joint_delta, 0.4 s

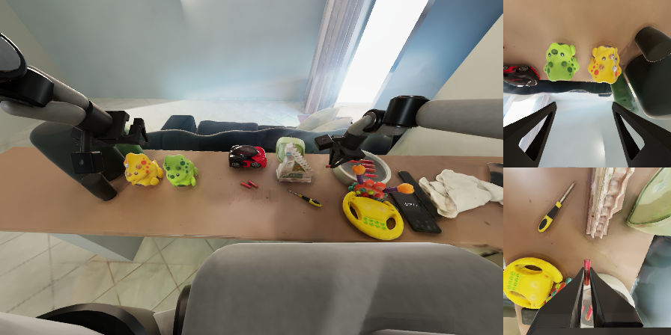R joints -70 68 -73 -109 9 20 -65, 455 -228 93, -1 17 -98, 99 10 1, 9. L joints -93 91 -81 -105 -75 -54 -10, 408 387 228, 46 2 -89, -3 100 1, 90. Torso joints 709. Base. Camera 64 61 491, 69 -1 -73, 0 -100 0

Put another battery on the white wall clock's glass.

R539503556581509487487491 L500500500500500500500501
